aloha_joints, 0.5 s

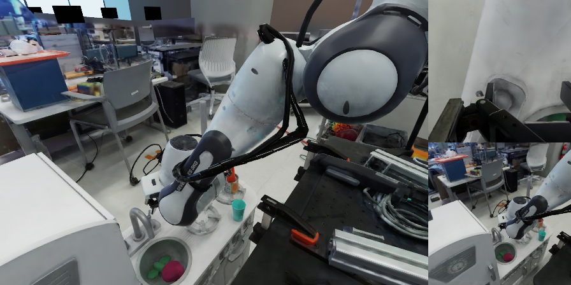R joints 13 98 -1 -56 7 172 -105, 695 148 43, 30 8 -95, -88 -36 -31, 76. Camera 239 421 642, 56 -65 -52, -76 -65 0
[0.220, 1.714, -0.015, -0.972, 0.120, 3.005, -1.839, 0.87]

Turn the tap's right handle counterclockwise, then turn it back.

[0.224, 1.608, 0.003, -1.122, 0.135, 3.038, -1.823, 0.87]
